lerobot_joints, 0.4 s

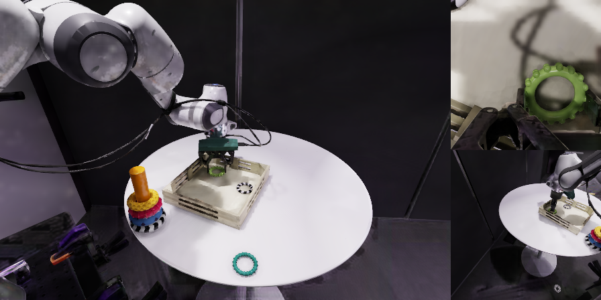R joints -6 52 17 -88 -18 137 -29, 691 95 10, 0 0 -100, -74 67 0, 65. Camera 185 -486 528, 61 63 -48, 72 -69 -1
{"j1.pos": -6.3, "j2.pos": 51.8, "j3.pos": 16.9, "j4.pos": -88.2, "j5.pos": -18.4, "j6.pos": 137.2, "j7.pos": -28.8, "grip.pos": 74}

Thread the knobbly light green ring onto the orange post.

{"j1.pos": -10.0, "j2.pos": 40.4, "j3.pos": 19.8, "j4.pos": -99.3, "j5.pos": -17.1, "j6.pos": 136.4, "j7.pos": -29.1, "grip.pos": 53}
